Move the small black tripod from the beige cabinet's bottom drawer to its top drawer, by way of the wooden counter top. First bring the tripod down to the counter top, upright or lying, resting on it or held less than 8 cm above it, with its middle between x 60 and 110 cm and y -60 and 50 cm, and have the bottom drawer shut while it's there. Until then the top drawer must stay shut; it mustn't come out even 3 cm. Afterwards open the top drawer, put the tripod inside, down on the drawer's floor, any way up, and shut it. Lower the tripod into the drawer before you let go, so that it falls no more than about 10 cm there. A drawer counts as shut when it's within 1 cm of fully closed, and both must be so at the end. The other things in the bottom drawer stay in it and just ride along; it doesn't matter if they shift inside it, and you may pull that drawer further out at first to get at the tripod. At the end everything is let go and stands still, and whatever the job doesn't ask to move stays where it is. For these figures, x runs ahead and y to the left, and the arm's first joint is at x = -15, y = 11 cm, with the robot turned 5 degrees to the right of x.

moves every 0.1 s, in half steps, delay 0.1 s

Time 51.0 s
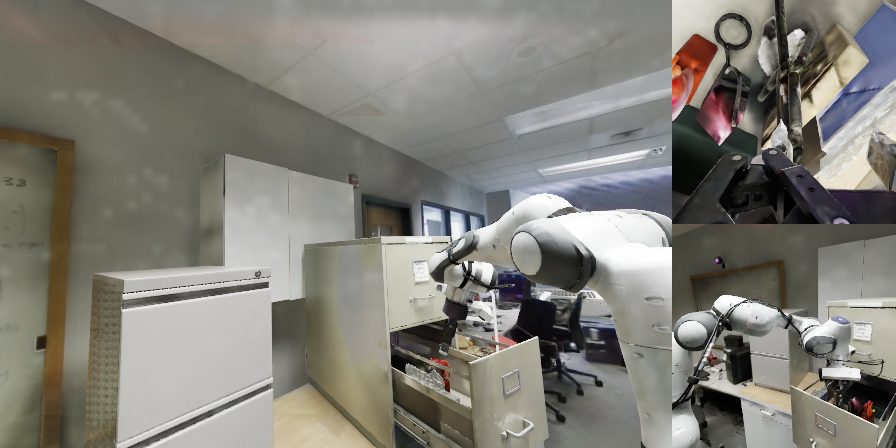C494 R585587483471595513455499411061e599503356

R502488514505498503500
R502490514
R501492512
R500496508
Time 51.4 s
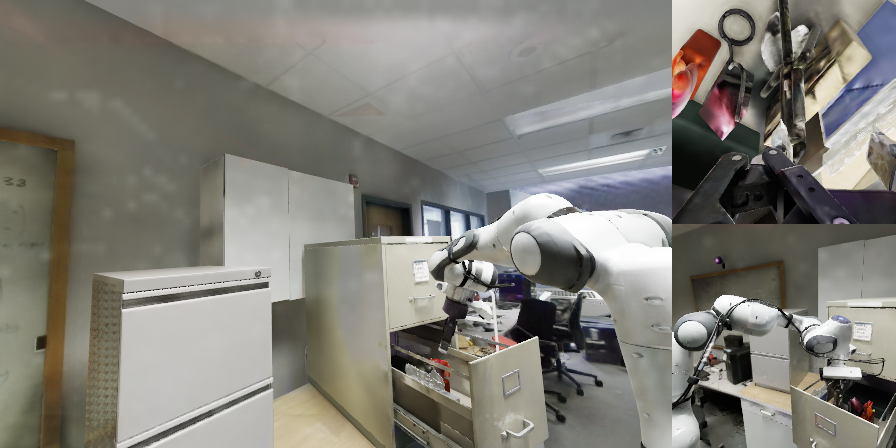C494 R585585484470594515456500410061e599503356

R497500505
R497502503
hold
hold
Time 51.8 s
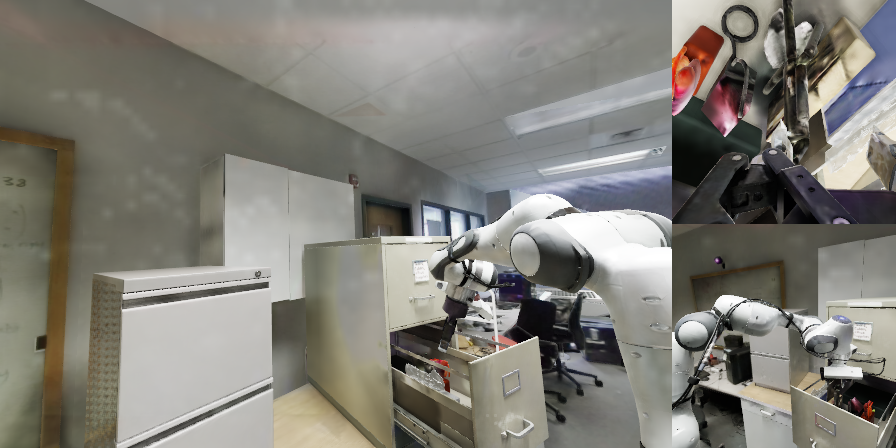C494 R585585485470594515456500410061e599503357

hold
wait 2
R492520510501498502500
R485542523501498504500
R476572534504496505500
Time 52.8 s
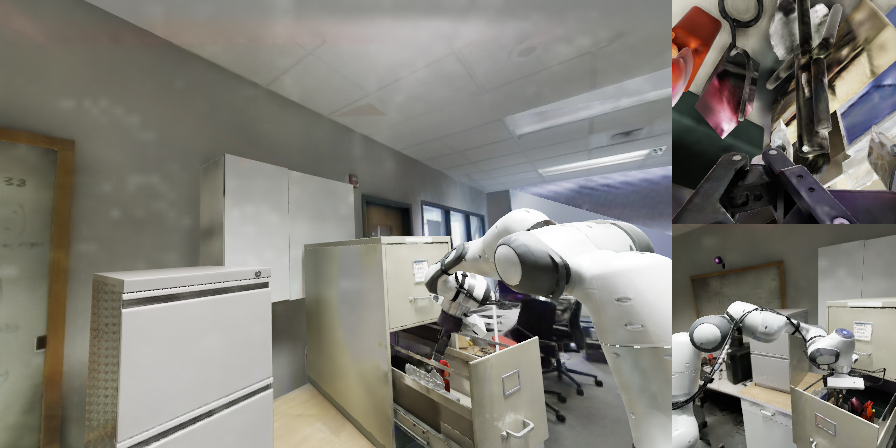C494 R579601491464592517458500409061e595507365

R467560517
R476536513
R482522509503500503500
R489508507
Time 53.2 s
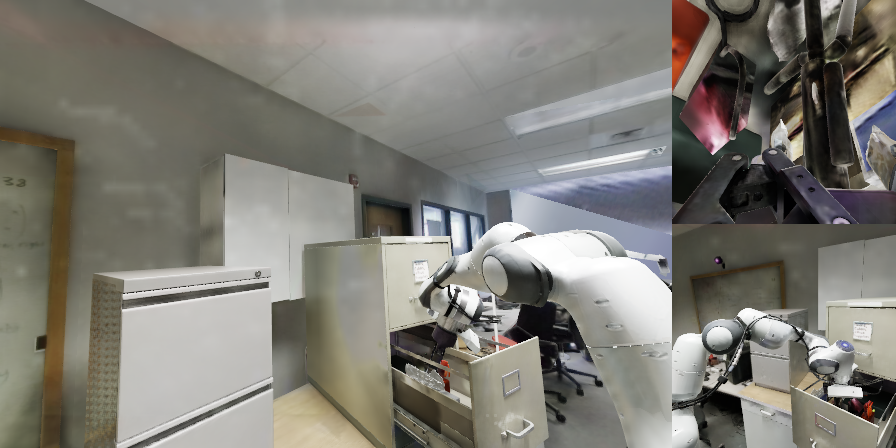C494 R575610494462591517458499409061e593511370

R495500504
R498498501
hold
R498498499500498500460
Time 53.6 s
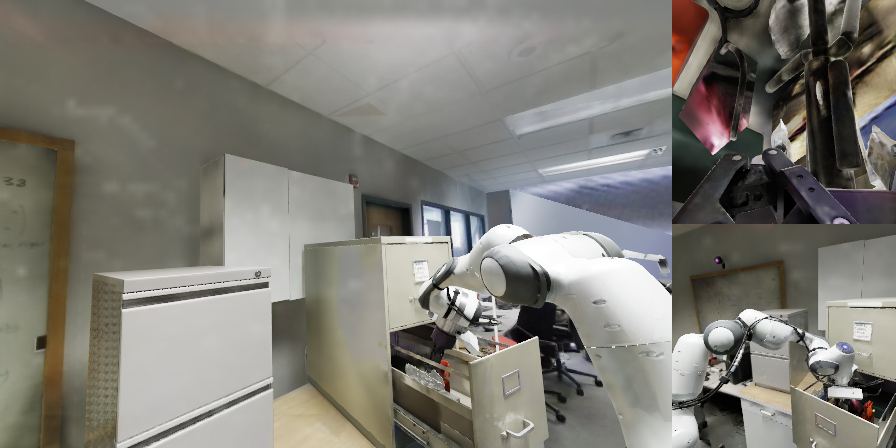C494 R574610494462591518457500409061e593511371

R498498499500498500460
R498498499500498500460
R499498498500500500460
R499498498500500500461
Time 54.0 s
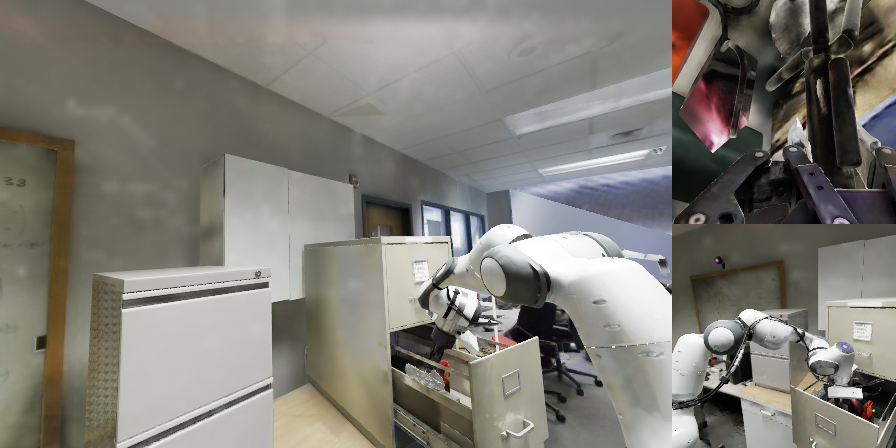C494 R574610494462591518458500409034e593511371

R501498498500500500470
R501498498500500500475
R501498498500500500475
R501498496500500500475
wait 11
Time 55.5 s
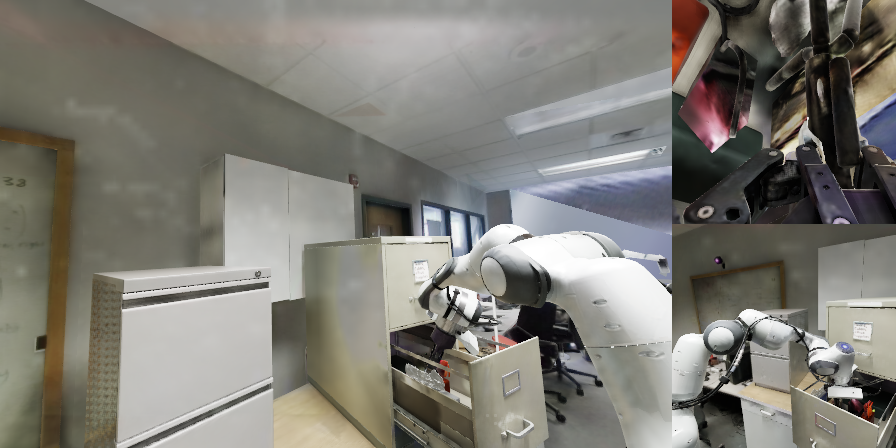C494 R574610494462591518458500409024e593511370

R503478495501500498490
R505456495503498495490
R508424490504498493490
R508398483504498493490
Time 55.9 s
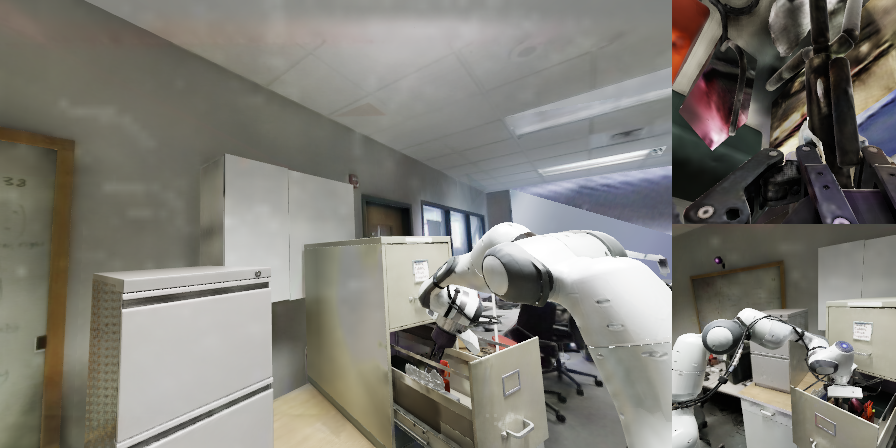C494 R575607494463591519459502409024e594509368

R503370474504498491490
R498354463503498489490
R492344456503502489490
R487340452505504486490
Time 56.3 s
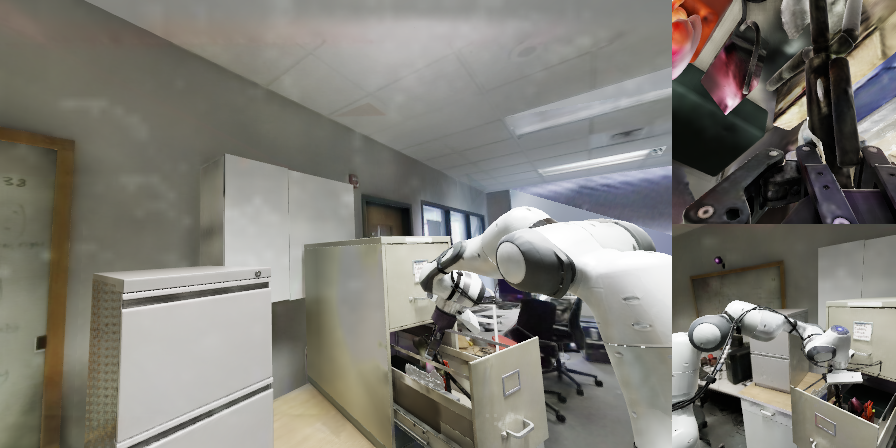C494 R575588491467592522462509408024e597504359

R479344448505508486490
R475350445505510486490
R466356443505512488490
R459360443505514488490
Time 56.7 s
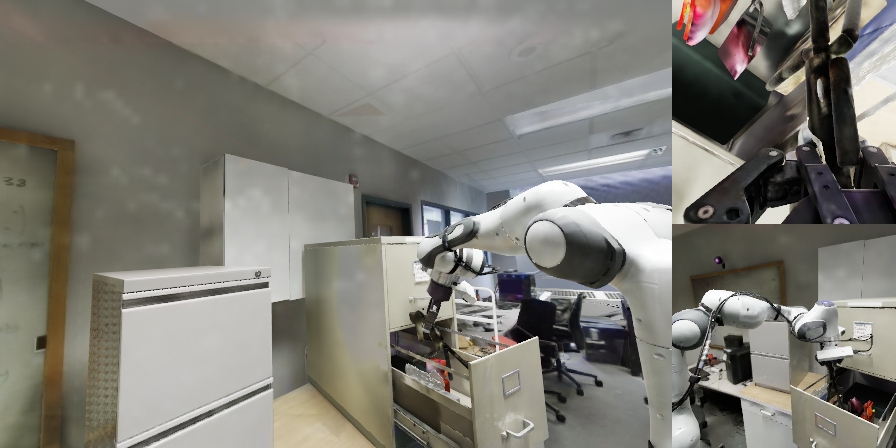C494 R572567485472592527461515409024e601500348

R451370441506516490490
R445380442506518490490
R440404448504520493490
R435426453503520495490
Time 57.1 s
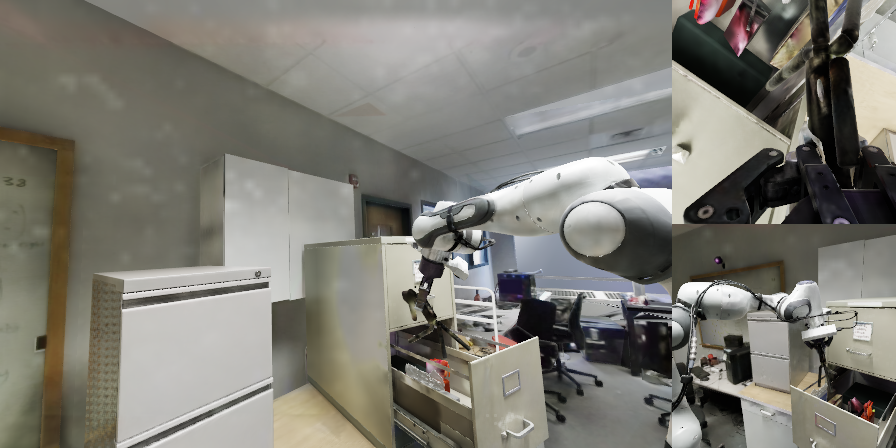C494 R563546475478591534456522413024e604497337

R421458455498522499490
R409480456494524502490
R392506463489524505490
R381522468486526508490
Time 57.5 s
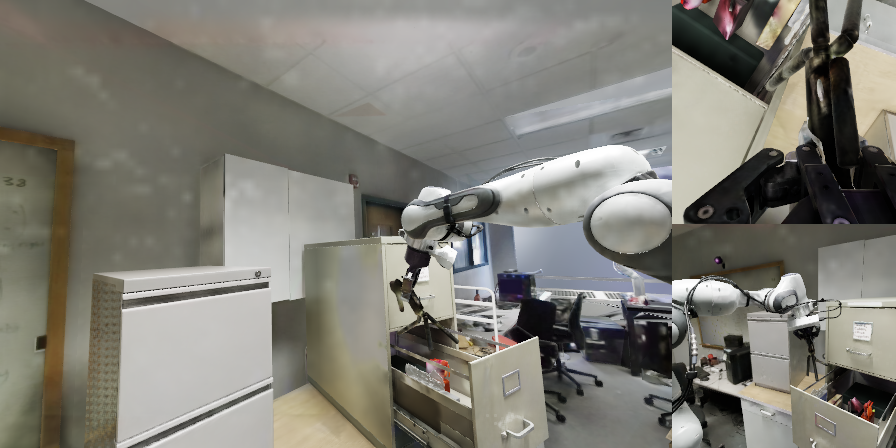C494 R549541467478591535449520416024e604497333

R382542485486524508490
R385558502488524508490
R387580527489522507490
R385596544490522509490
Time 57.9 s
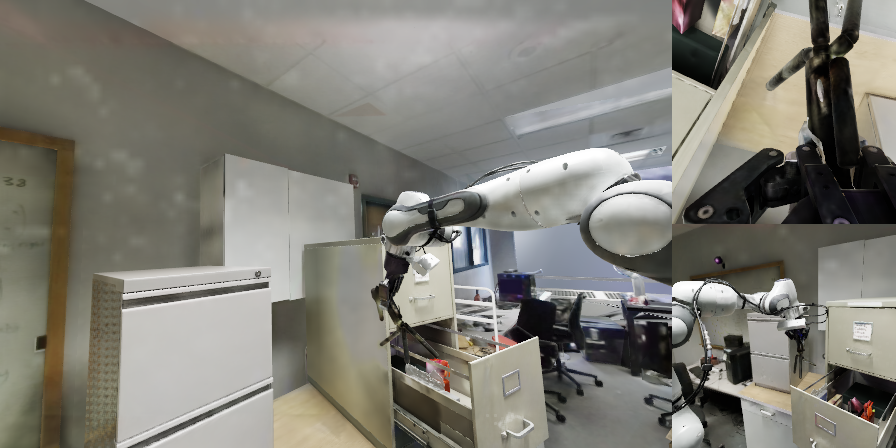C494 R532548462478593531441512420024e600497336

R387608556492520510490
R388616560492520510490
R391618563494518510490
R393618562496518509490
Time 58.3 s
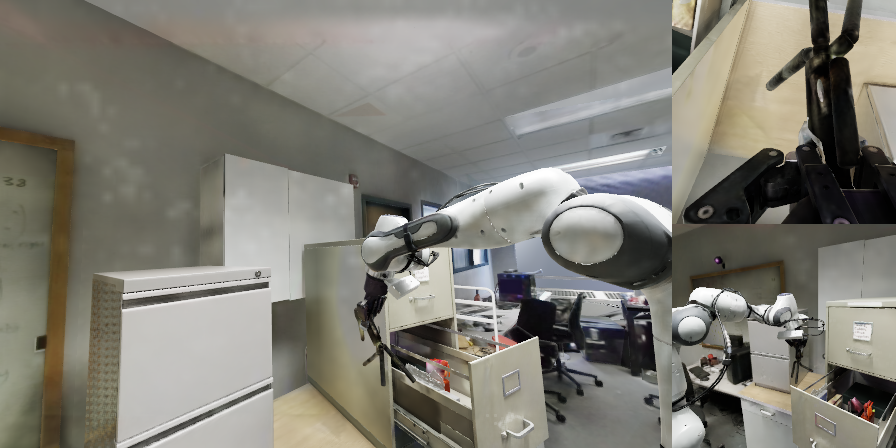C494 R519563466477593529436508423024e594499343

R395618564496518509490
R395618564496518507490
R396618566498516507490
R394620568498516507490
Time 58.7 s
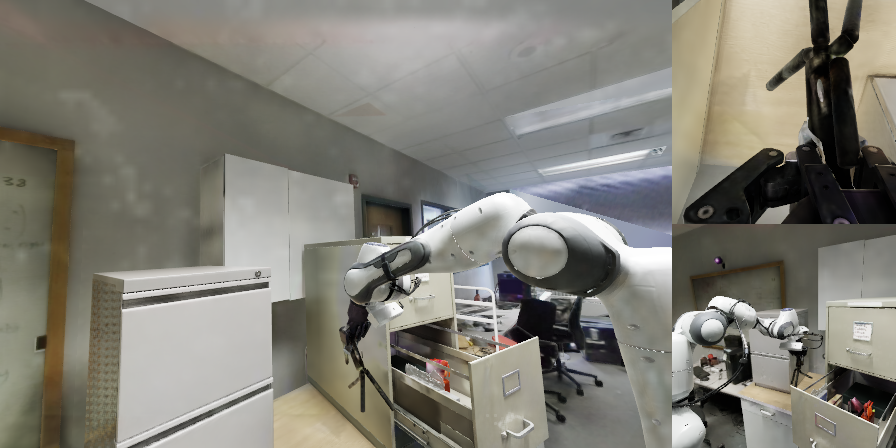C494 R505584472476593529431505428024e584505354

R394624568498516507490
R394626568498516507490
R394630568500516506490
R396632566500516508490
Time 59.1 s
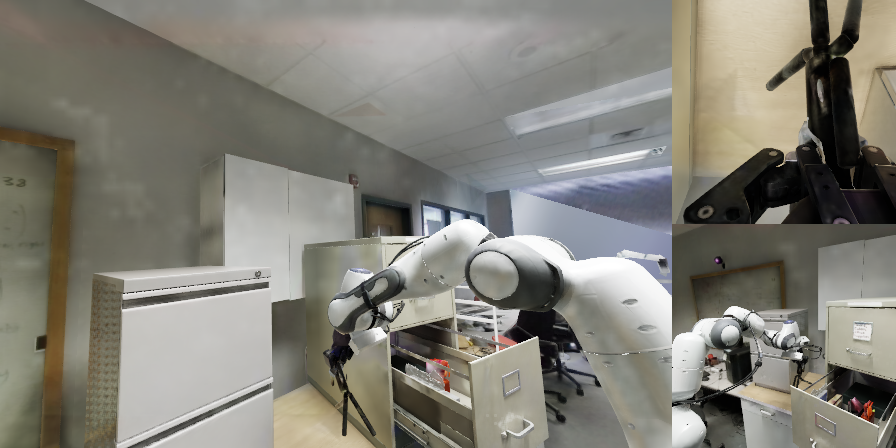C494 R494600477476593529428503431024e575512364

R397634563502516508490
R398636561502514508490
R408630556504514505490
R413626553504512505490
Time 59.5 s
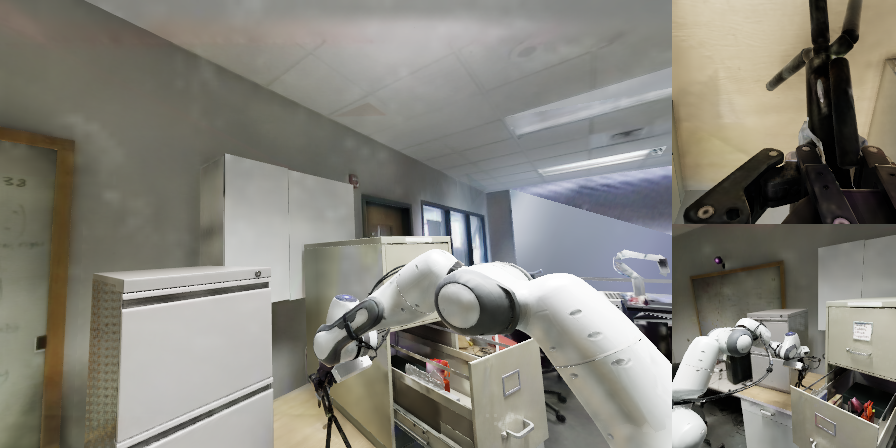C494 R481622483475592531424501435024e564526374

R430610546504510505490
R443598541504510505490
R459578534503508503490
R470562527502506501490
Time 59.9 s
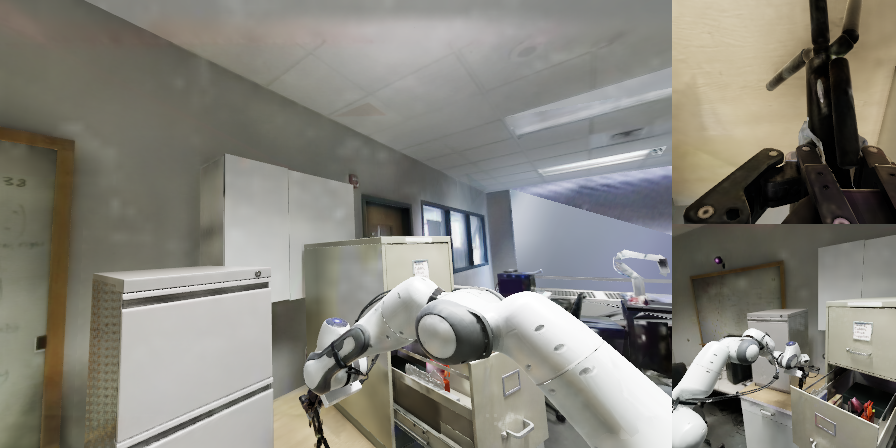C494 R475638487475591532422500437024e558537379

R474546519
R478536516
R481530514
R483526513
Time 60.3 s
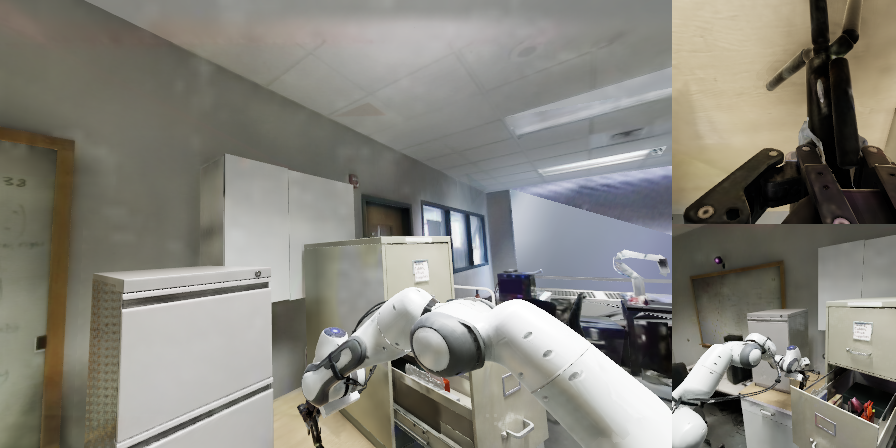C494 R474642488475591532422501437024e557541381

R482520511
R482516511
R484514511
R484512511
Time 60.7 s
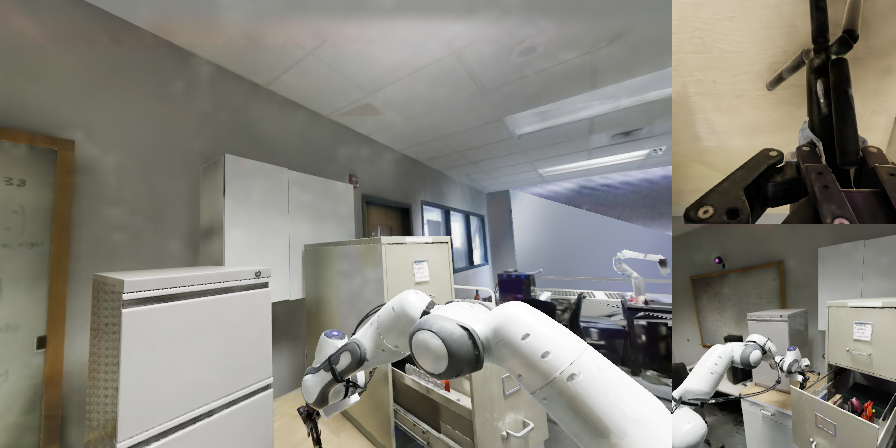C494 R474644488475591532422501437024e556542381

R484512511
R486512508
R489510507
R497508505
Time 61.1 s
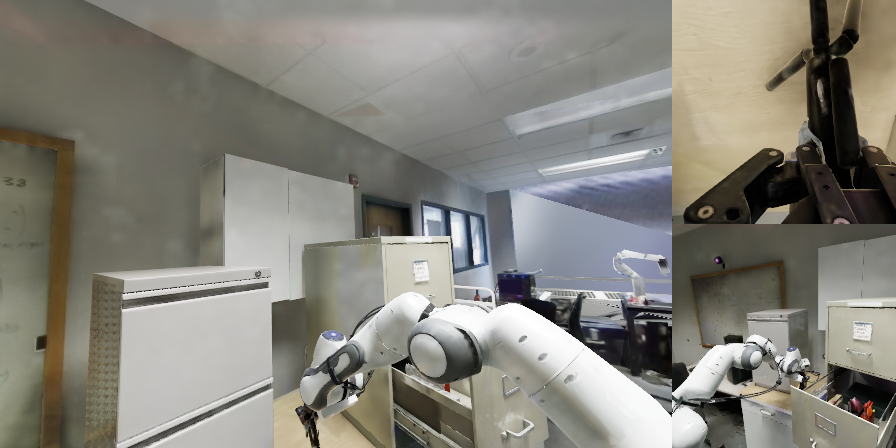C494 R471644489474591533421500438024e555544382

R503506503
R506506500
R506506498
R506506498
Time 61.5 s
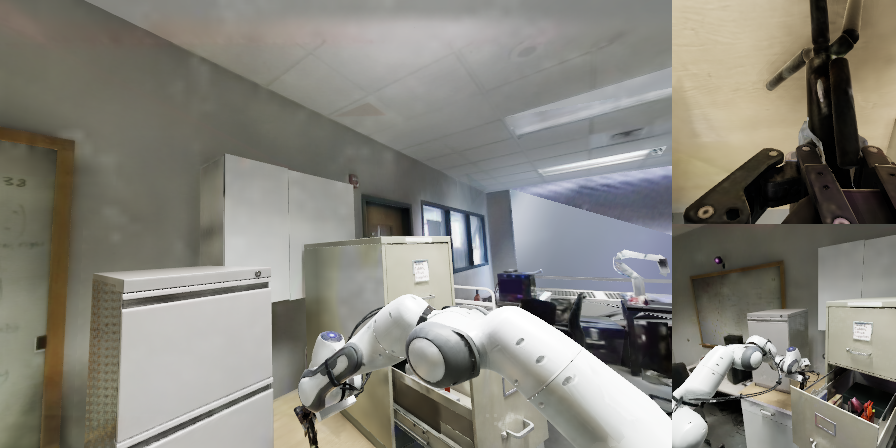C494 R471644490474590534421501439024e555545382

R505506496
R505506496498500501537
R505506496498500501537
R505506496498500501537
R503504497500500500529
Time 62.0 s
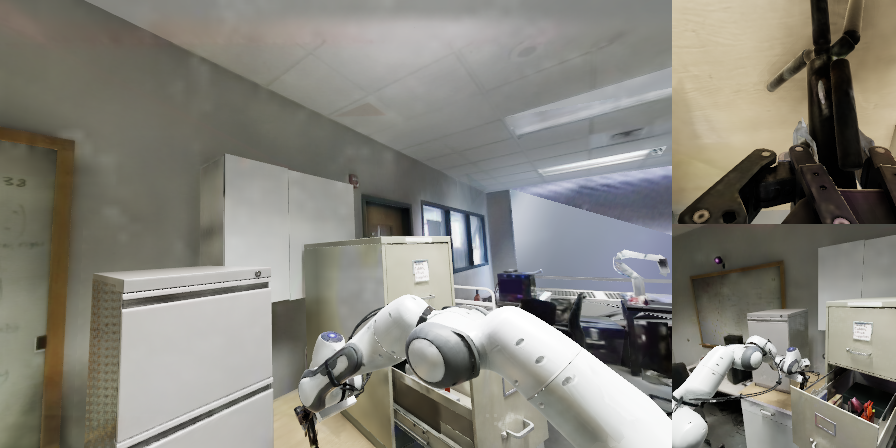C494 R472646490475591534421501439041e555545382

R515478477498498501520
R528452459499498502511
R551428434497500505500
R571410410494502508500
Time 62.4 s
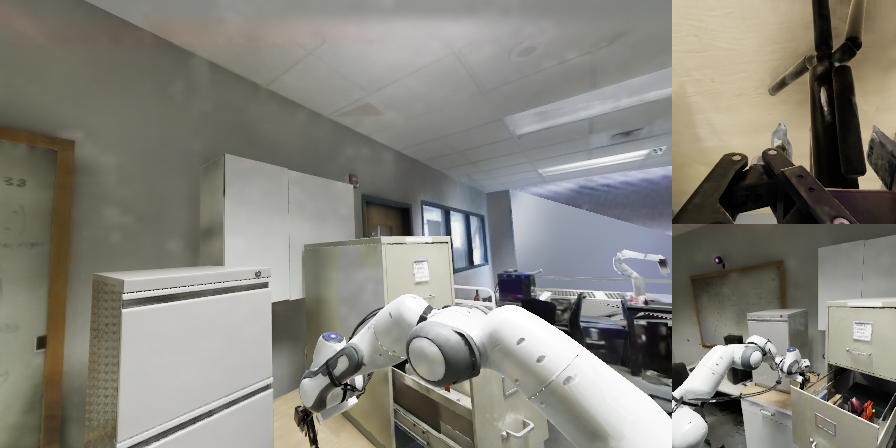C494 R473644489474591534420500440061e557540380

R596404389491504511500
R613406374487508512500
R628412368485510514500
R635418364483512515500
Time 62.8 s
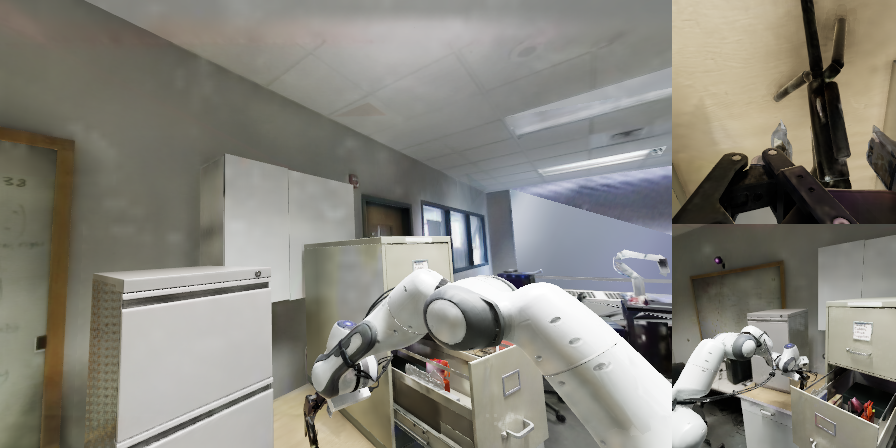C494 R485632478471591531416492446061e565525373

R637424363485514514500
R637426365487516514500
R635428366489518513500
R634430368489520513500
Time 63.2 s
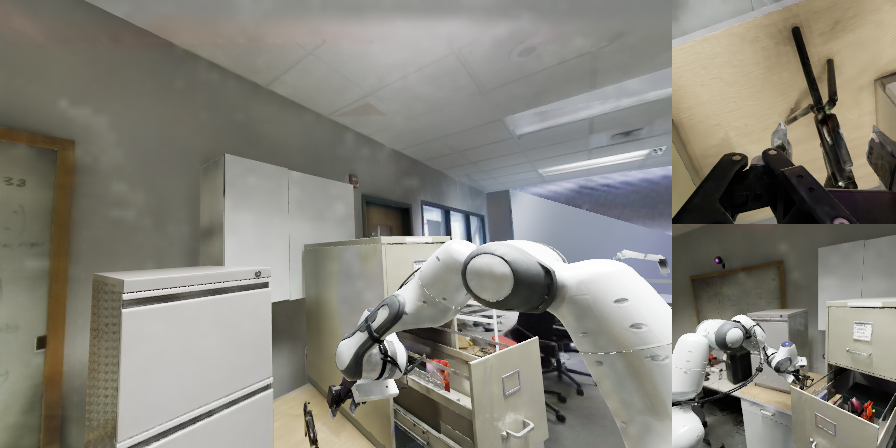C494 R503623464467591526412480457061e579510361

R635430370491520513460
R635432372492522510460
R636434374492522510460
R636436374493522512460
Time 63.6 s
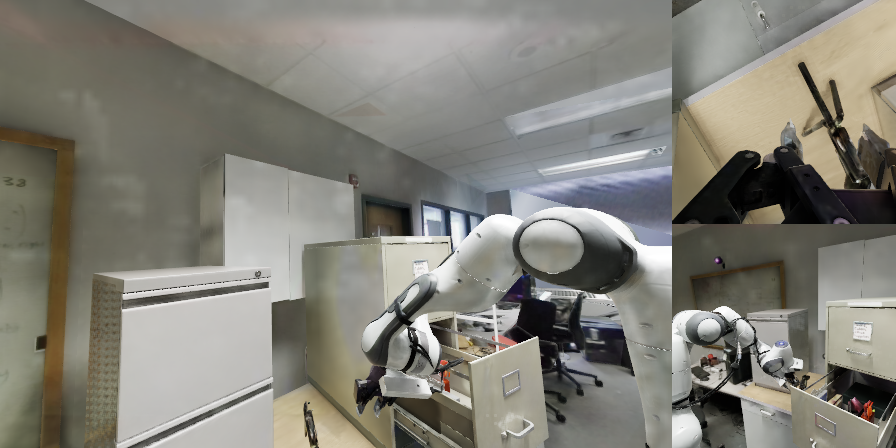C494 R521614450464590526409472470039e592500345

R638438375491522513461
R641438379490522515470
R645440384490522517480
R646442388491524519489
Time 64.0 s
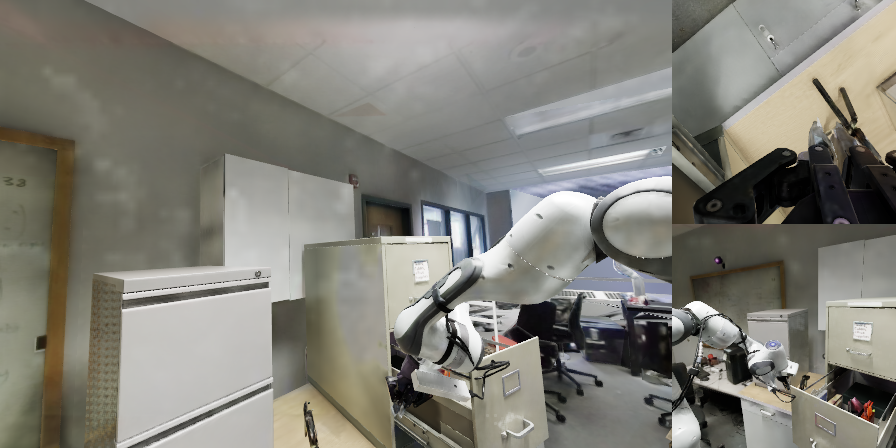C494 R541607437461588526408464485001e604497325

R646446398491526521500
R646450406492528523500
R649452424492530523500
R651452438494530524500
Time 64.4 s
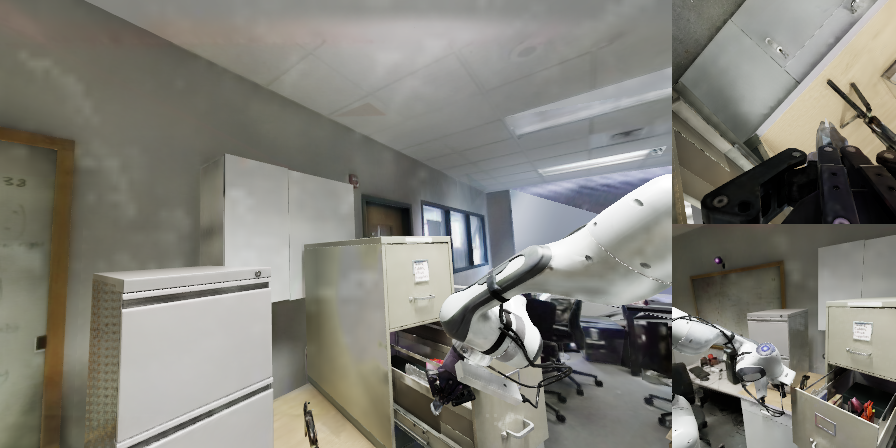C494 R562600427455585528412453500000e614501304

R652454458496530522500
R654456472495528520500
R647458491496526518500
R641460507496526518500
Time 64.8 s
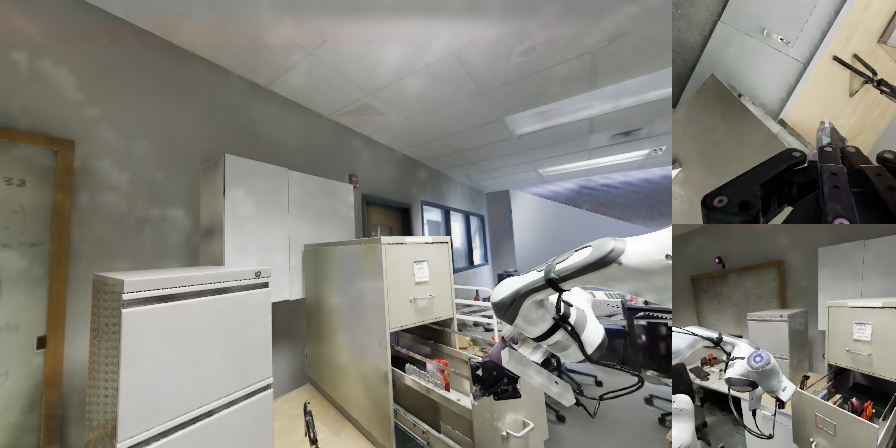C494 R585593425449579535421441517000e617506290

R621464525495522514500
R604470538495518512500
R576480550494514508500
R554492560493510504500
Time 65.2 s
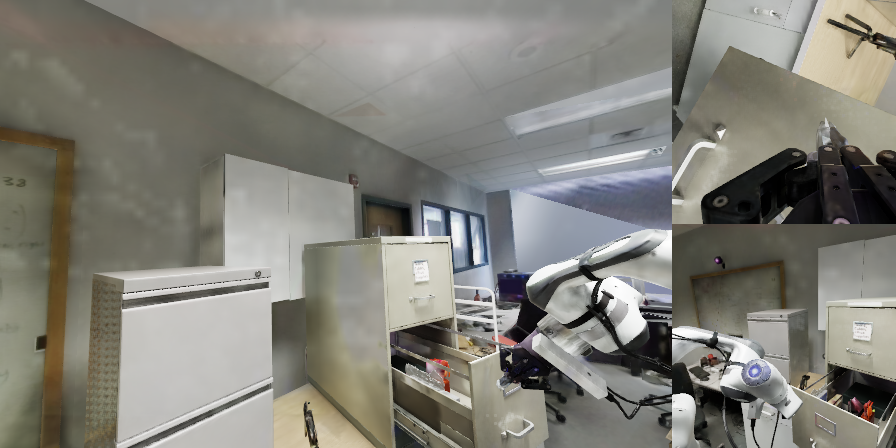C494 R601587429447573542430434527000e617506290

R525500562492506502500
R504502561494502502500
R491504552
R491504544
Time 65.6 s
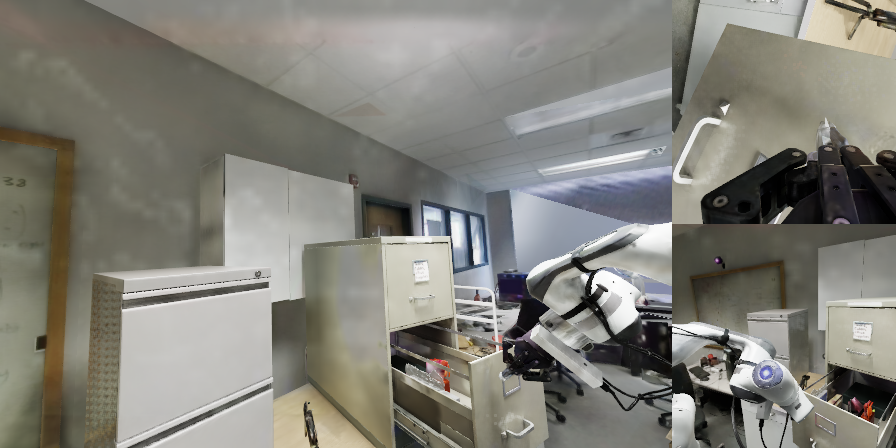C494 R604587437446573542433433532000e618503298

R492502538500500500500
R492502533
R492500533
R500500500500500500500
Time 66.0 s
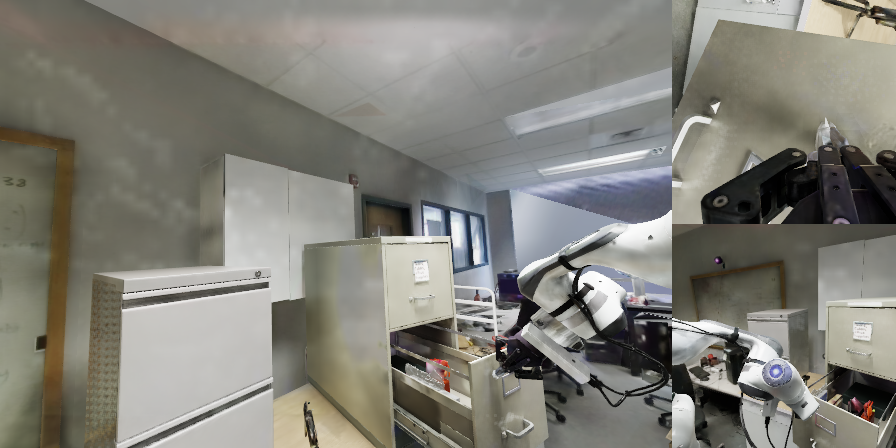C494 R602588440446573541434433533000e618501302

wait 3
R498498509
R497496519503498497500
R493496527
R489496534
R479496551504500499500
R468496567
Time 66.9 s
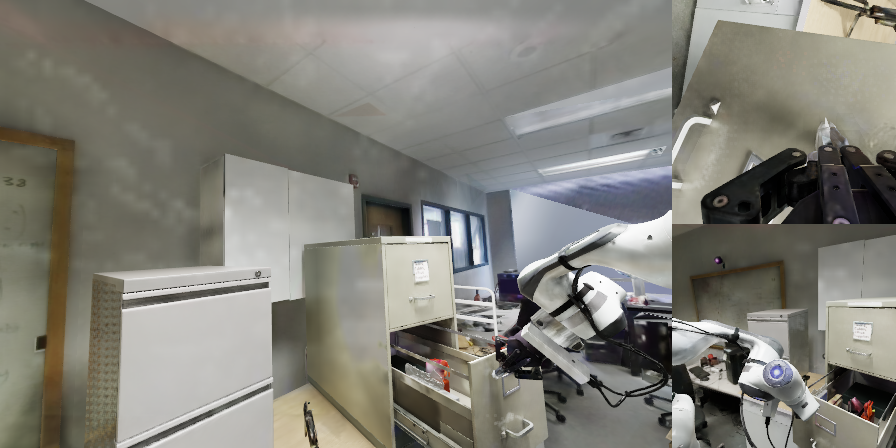C494 R602588440445573541434432533000e618501304

R454496591504502499500
R443496611504504499500
R431496635504504499500
R421496652504504499500
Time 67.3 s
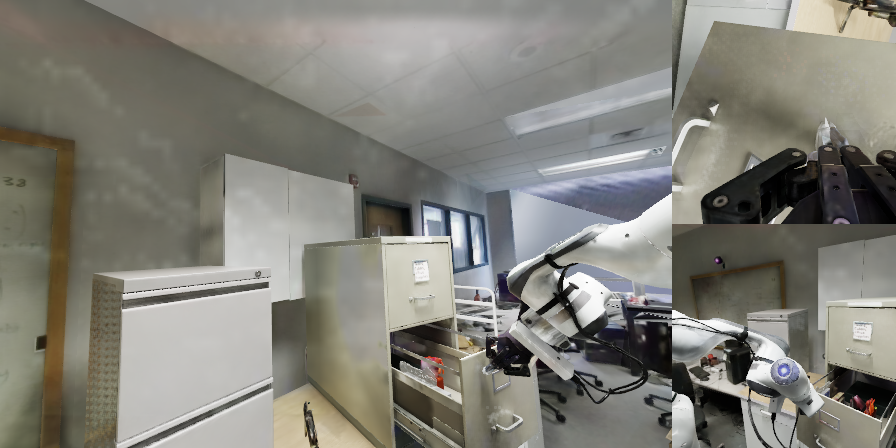C494 R597588449445572542437431535000e617499313

R413496667504504501500
R409496676504504501500
R406496681506504500500
R407496683508506500500
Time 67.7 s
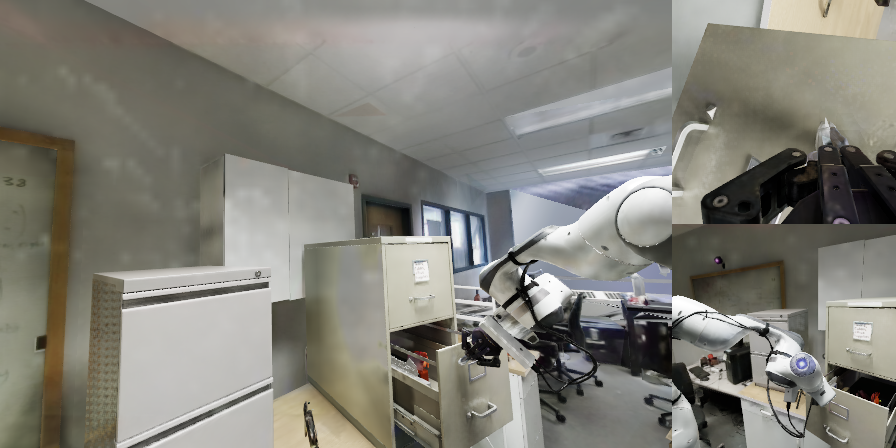C494 R587588467443570543440429536000e612498330

R408496680508506500500
R410496678510506499500
R418496663510506499500
R425496651510506499500
